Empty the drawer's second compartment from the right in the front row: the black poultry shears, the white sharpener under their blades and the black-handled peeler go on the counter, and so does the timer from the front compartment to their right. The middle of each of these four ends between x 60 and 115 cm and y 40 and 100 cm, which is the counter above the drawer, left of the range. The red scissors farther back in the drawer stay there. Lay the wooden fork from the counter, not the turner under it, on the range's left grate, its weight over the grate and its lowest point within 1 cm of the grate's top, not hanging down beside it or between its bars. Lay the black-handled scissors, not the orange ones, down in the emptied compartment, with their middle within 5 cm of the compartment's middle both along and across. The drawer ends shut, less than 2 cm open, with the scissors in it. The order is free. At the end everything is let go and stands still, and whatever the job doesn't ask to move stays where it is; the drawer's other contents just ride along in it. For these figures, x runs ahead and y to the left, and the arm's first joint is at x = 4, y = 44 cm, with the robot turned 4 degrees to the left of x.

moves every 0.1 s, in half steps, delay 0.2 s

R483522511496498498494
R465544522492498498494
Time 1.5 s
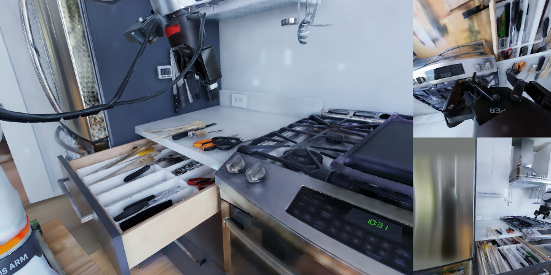C520 R497524370520597516453495588088e378449304

R451562533490496497500
R456554531491498495500
R455554530490498493494
R454556527491498491494
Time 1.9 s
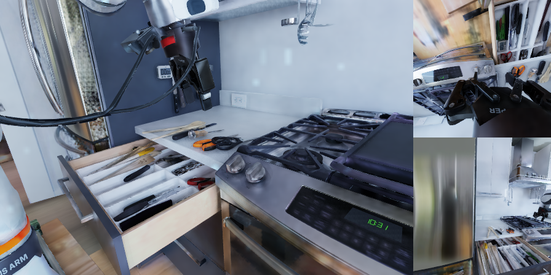C520 R491533375519597512451499587081e377449305

R448560529490496490495
R456550524491498491500
R456550524491498491494
R455552526491498491494
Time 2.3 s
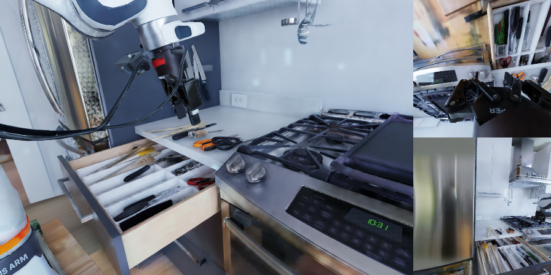C520 R485541379520598509449503586076e376449306

R450560530489496492494
R457550525490496493500
R458552528490496493494
R459556530490496493494
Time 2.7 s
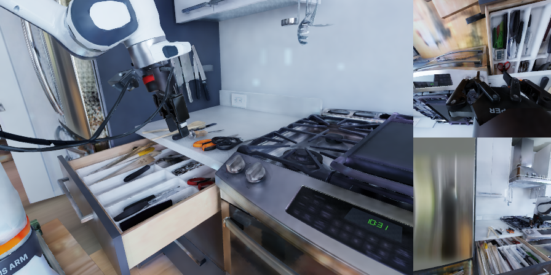C520 R477549383522597504448508585070e376449307

R454566535489496492500
R462556529490498493500
R461560531489498494494
R460562533489498494494
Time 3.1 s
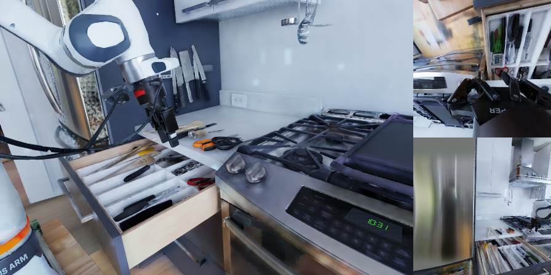C520 R470558387524597500446513583063e376449309

R455568537489496494495
R463558532491496495500
R460560533491496495494
R458562537489496494494
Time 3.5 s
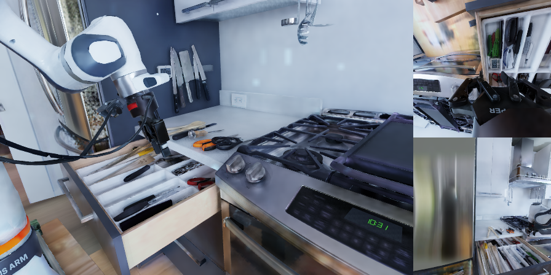C520 R463566391526597496445518581057e379447314

R452568540489496494494
R462558534491496495500
R462562534491498495494
R465564536491498495494
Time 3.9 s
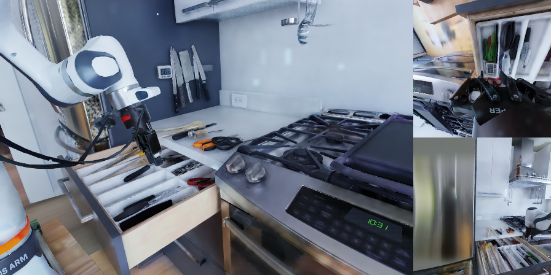C520 R456575396528596492443524579051e383446321

R462566541489498494500
R467556541492498498500
R470552543494498499494
R476544541496498500494
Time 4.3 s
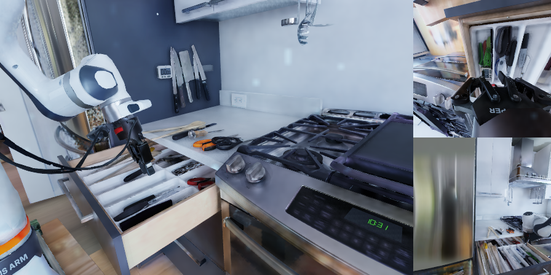C520 R449584398531594487443530576045e387445329

R480540537496498500495
R482536534
R486530531497500501500
R489524528
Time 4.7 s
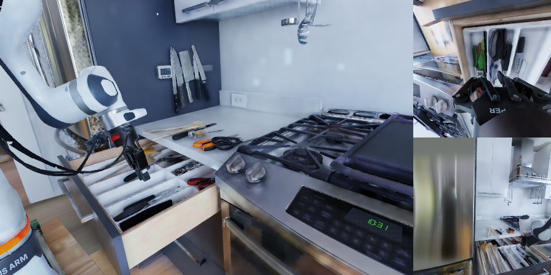C520 R445590402532594485441532574039e393444336

R491520525498500499500
R493518521
R494516520496500498500
R495516518
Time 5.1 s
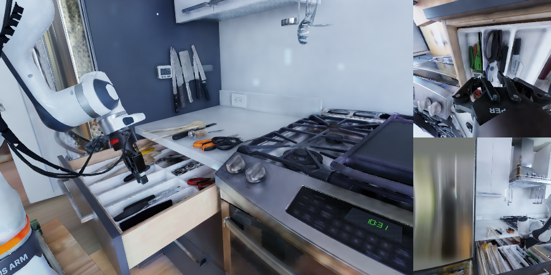C520 R442593404532594484441532574038e398445340

R498512517
R502506513
R506502510
R509498509
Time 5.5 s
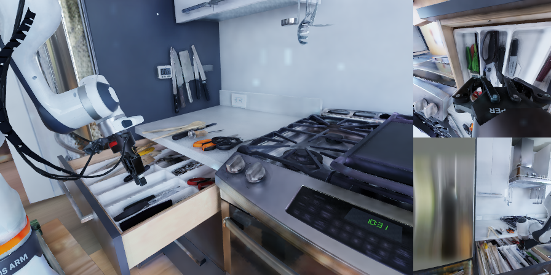C520 R441595405531594484441532574038e401445342

R510498507
R508498506
R506498506
R504500505
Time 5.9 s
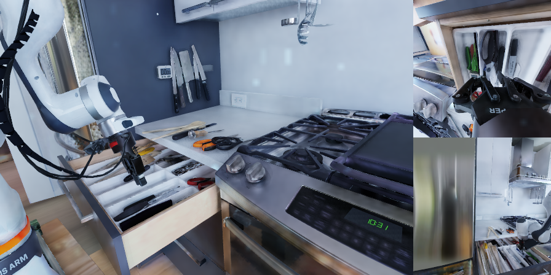C520 R441595406532593484441533574038e402445342

hold
hold
hold
hold
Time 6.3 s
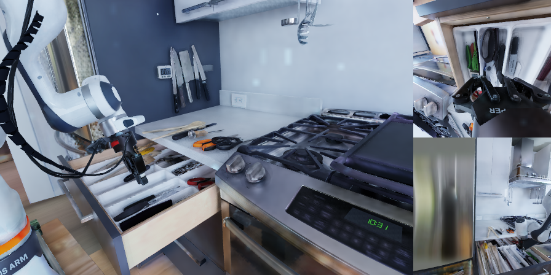C520 R442595407532593483441534574038e403445343

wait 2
R507524495
R515546492
R516562491499500502500
R513566493
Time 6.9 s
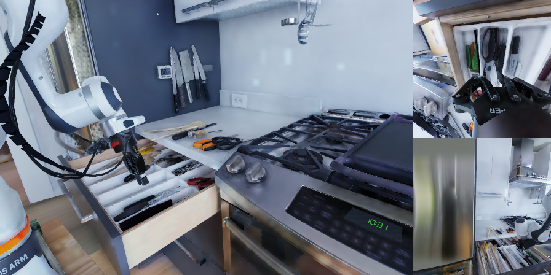C520 R443596406535592483442536573038e407446344

R508562498501500507500
R507552499501500507500
R506542501
R504534500
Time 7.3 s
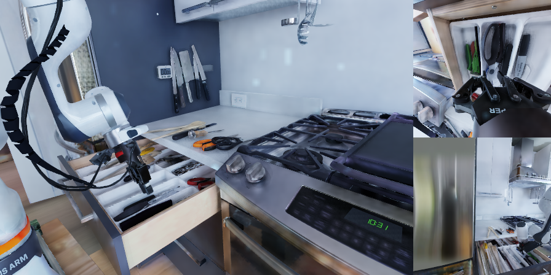C520 R446604404535592483441536572038e417448348

R504530500
R504526497
R505526496
R503526495
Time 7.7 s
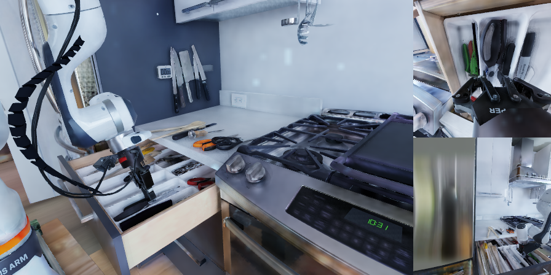C520 R447608404534593483441535573038e424451351

R500520496
R497514496
R496508498
R498506499
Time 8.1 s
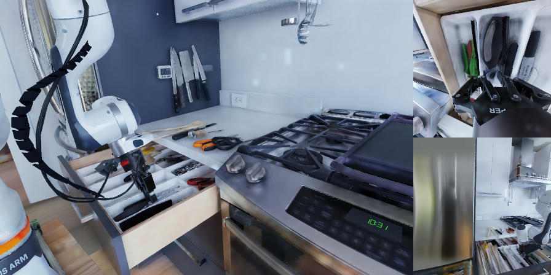C520 R448610404533593483441534573038e426452352

R498504499
R496504498
R496504498499500502462
R496504500500500500462
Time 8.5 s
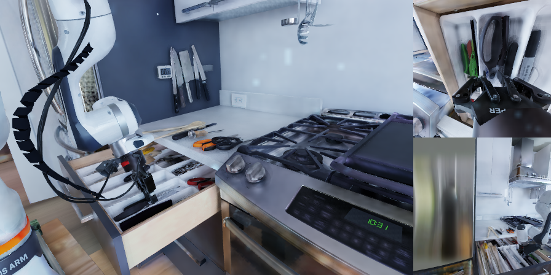C520 R448611404533593483441534573038e427452352

R496502500500500500466
R497500501500500500476
R496502500500500500477
R496502500500500500477
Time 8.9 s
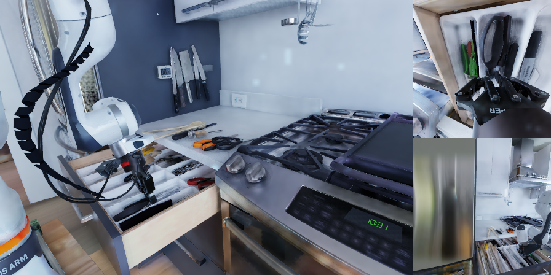C520 R448611404533593483441535573024e427452353

R496502500500500500477
R496502500
R496502500
R496502500
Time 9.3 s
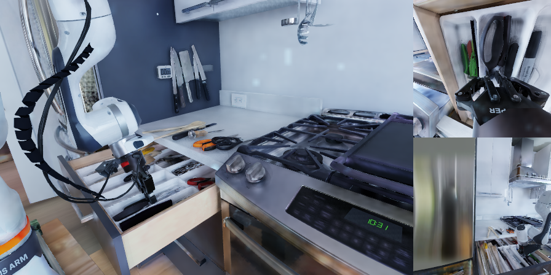C520 R448611404534593483441535573024e426452352

R497502501
R497502501
R497502501
R497502501
R497502501
R497502501
R497502501
R497502501
R496502500
R497502501
R497502501
R497502501
R497502501
R497502501
R497470501
R497440501
R496410503
R500384504
R499362520503496495490
R500352530504494493490
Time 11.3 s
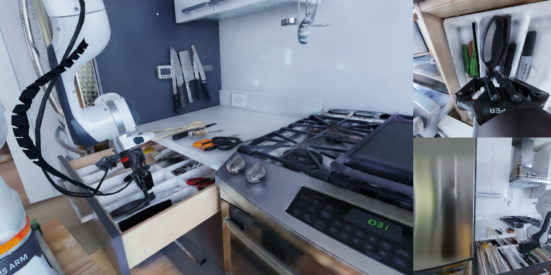C520 R445603407529594481441533574024e417449349

R497350548502494492490
R492350562498494490490
R487356579498494492490
R484364594497496496490
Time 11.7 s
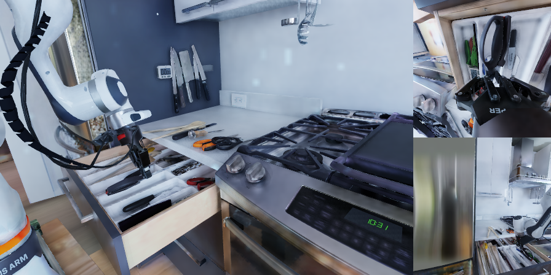C520 R444587414531594483441532574024e403445342

R489388594
R491412590
R492432587497498505490
R493458564498498508490
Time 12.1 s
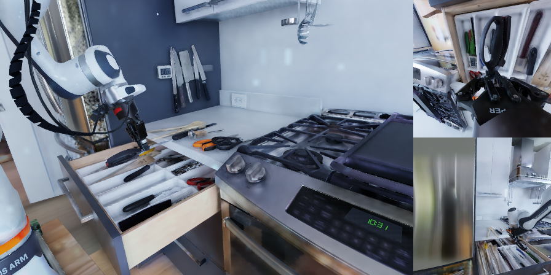C520 R442568430535592485442534574024e398445340

R496468568502500513490
R500472577508502515490
R500470589511504517490
R503472572509504514490
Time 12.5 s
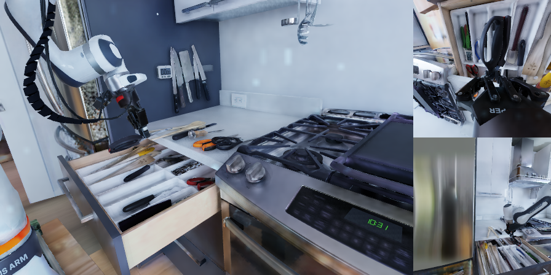C520 R441565439532594487441531575024e402445343

R505478575510506515490
R507482581511506517490
R509482593513506518490
R511484578512504516490
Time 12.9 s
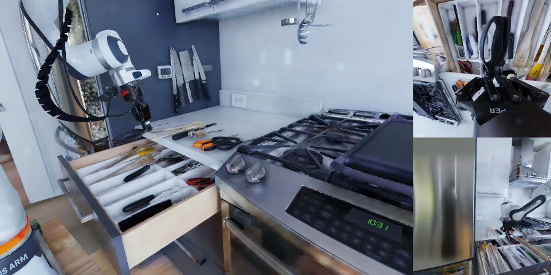C520 R441562451526596493441522578024e409447348

R511488585513504514490
R513490591515504515490
R513488604518504514490
R512488588514502512490
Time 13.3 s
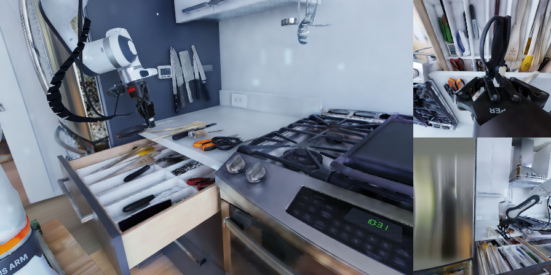C520 R442562460520598497442514580024e416450353

R512488592517502511490
R511486599517502511490
R512484610520502513490
R510482592515502510490
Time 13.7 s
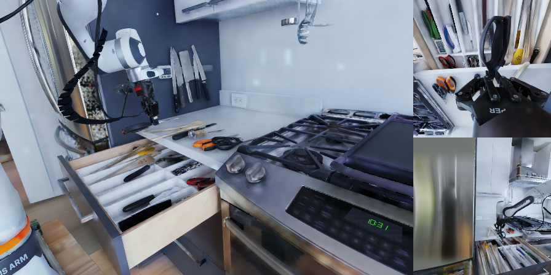C520 R443563472514599503443505582024e422454359

R513482595517502511490
R514482601517502511490
R515480612521504511490
R514478593518502509490
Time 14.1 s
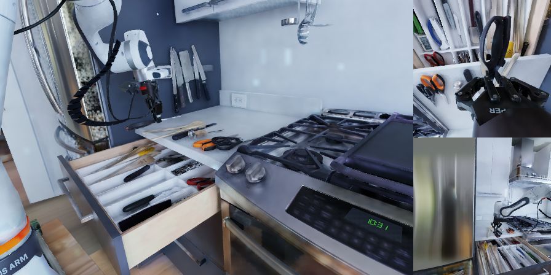C520 R443563485508599510444496583024e429459365

R514478598518502509490
R515476603519502510490
R516474615521504511490
R515474596518502509490
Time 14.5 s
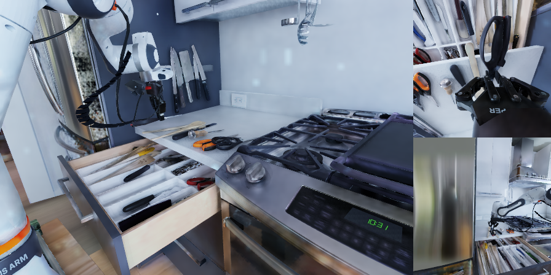C520 R444564495504599516446488583024e432465370

R515476599519502510490
R517476604521504511490
R518474616523504512490
R516474597519502510490
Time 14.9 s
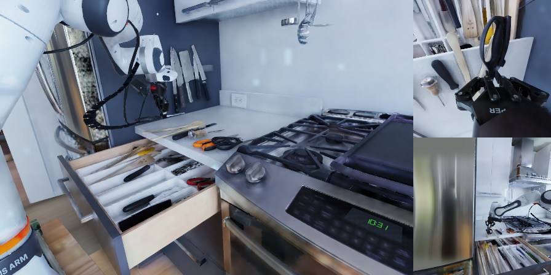C520 R445564507499597522449480584024e435472376

R515490596518502509490
R516504594516502508490
R516506590515500506490
R515514583513500505490
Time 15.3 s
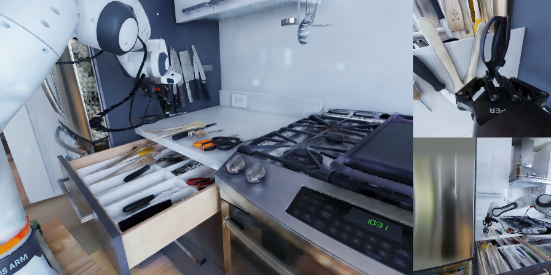C520 R446567517495596528452474583024e437480383

R517512570512498502490
R518506560511498501490
R520498552510496498490
R520490547510496498490
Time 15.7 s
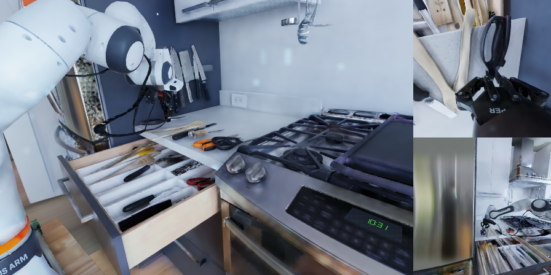C520 R445576525493595529454471584024e437489389

R520478540510496498490
R519474533510496498490
R519480524508496498490
R519486519506496497490
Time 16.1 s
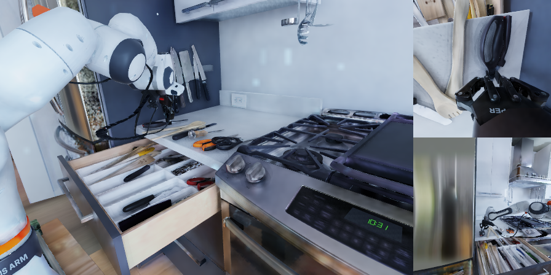C520 R445578528493595530454470583024e436493391

R518490517506496497490
R518496517506496497490
R519496515506496497490
R519496515506496497490
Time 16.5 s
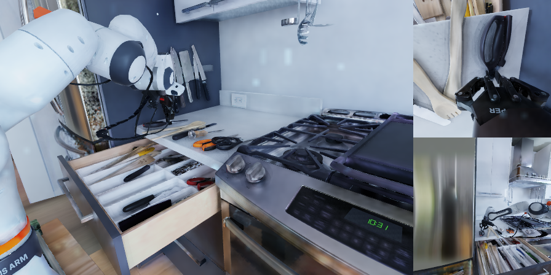C520 R445578529493595531454470583024e436494392

R519496515506496497490
R519496515506496497490
R519496515506496497490
R518496514506496497490
R518496514505496498490
R517496511505496498490
R515496510505496498490
R516496508
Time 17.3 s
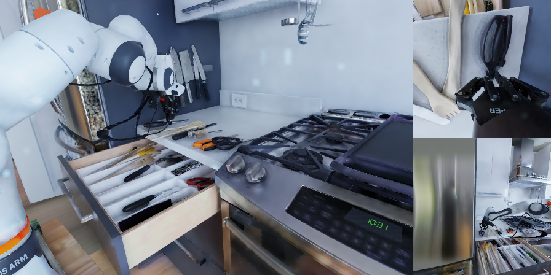C520 R446578529493595531453469583024e436494392

R514496508
R512496507
R510496503
R506498501
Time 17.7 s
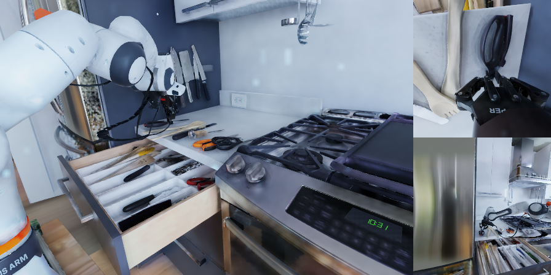C520 R447578530494594533452468582024e436495392

hold
hold
hold
hold
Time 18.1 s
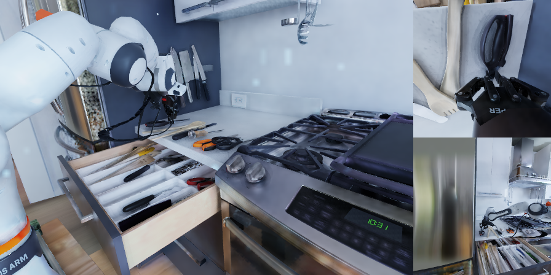C520 R448578531494594534452468581024e436495392

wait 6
R496498498
R496498498
R496498498499500502517
R496498498499500502517
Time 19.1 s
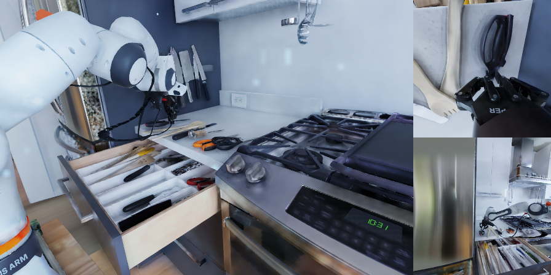C520 R448578531494594534452468581024e437495392

R496498498500500500517
R496498498498500499516
R497500496498500499507
R497500496
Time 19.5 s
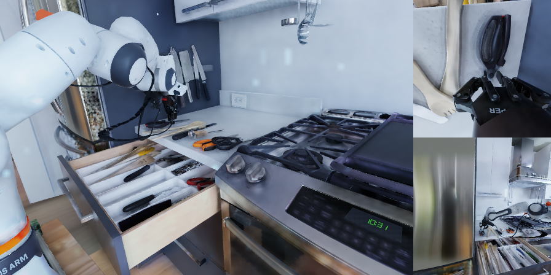C520 R448578531493594534452467581041e437495392

R497500496
R497500496
R497500496
R497500496
R497500496
R497500496
R500468484
R502434474
R506406455
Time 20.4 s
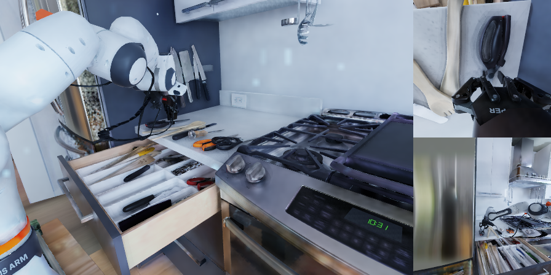C520 R448578530493594533452468582041e437494391

R506384438500498500500
R503400413496496498500
R500428394494494494500
R494456384492492494500
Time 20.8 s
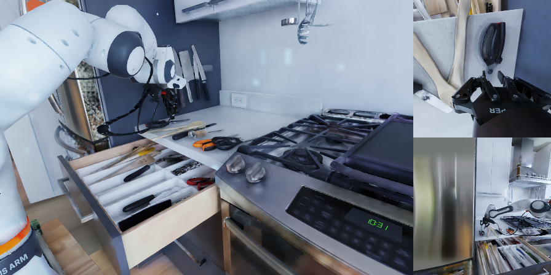C520 R449567525494595532452469582041e437487387

R491476402494494494500
R491482402494494494500
R491482402497494494500
R491478398498492492500
